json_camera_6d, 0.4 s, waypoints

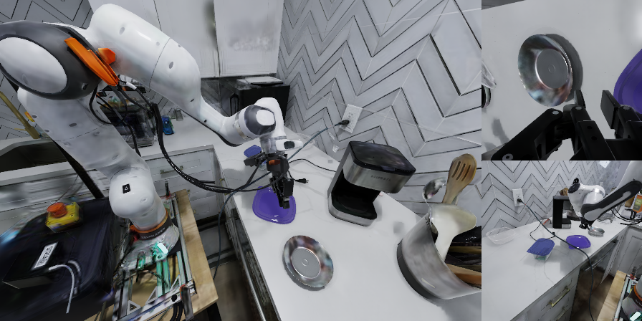R 143 144 506, 16 99 -4, -18 7 98, 24. Camera 515, -2 -82 -57
{"arm": {"position": [0.143, 0.144, 0.506], "rotation": [-0.971, 0.152, -0.187, -0.178, 0.066, 0.982], "gripper": 0.024}}

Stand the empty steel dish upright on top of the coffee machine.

{"arm": {"position": [0.164, 0.219, 0.493], "rotation": [-0.950, 0.195, -0.246, -0.228, 0.111, 0.967], "gripper": 0.024}}
